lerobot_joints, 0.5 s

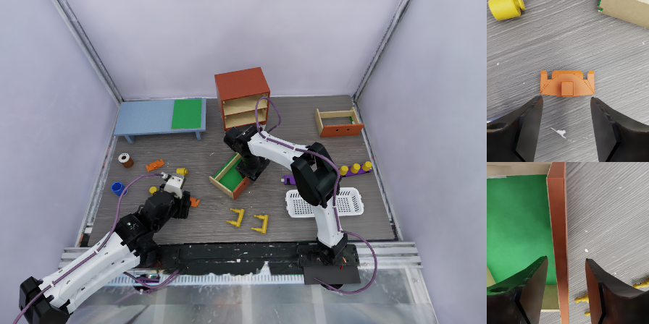R joints 42 117 91 -63 12 83, 280 -40 54, 14 -14 -98, -64 -77 2, 36. L joints -42 27 13 -23 -19 -13, 184 199 75, 78 -27 -57, -33 -94 0, 49. Camera -164 -24 929, 51 0 -86, -1 -100 -1
{"right_j1.pos": 42.4, "right_j2.pos": 117.4, "right_j3.pos": 90.5, "right_j4.pos": -62.8, "right_j5.pos": 11.8, "right_j6.pos": 82.7, "right_grip.pos": 39, "left_j1.pos": -42.1, "left_j2.pos": 26.6, "left_j3.pos": 13.1, "left_j4.pos": -23.0, "left_j5.pos": -18.7, "left_j6.pos": -13.1, "left_grip.pos": 54}

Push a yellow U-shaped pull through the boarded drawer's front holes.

{"right_j1.pos": 43.3, "right_j2.pos": 114.1, "right_j3.pos": 98.6, "right_j4.pos": -72.1, "right_j5.pos": 10.8, "right_j6.pos": 79.7, "right_grip.pos": 46, "left_j1.pos": -39.6, "left_j2.pos": 36.2, "left_j3.pos": 7.4, "left_j4.pos": -4.2, "left_j5.pos": -16.3, "left_j6.pos": -10.9, "left_grip.pos": 54}
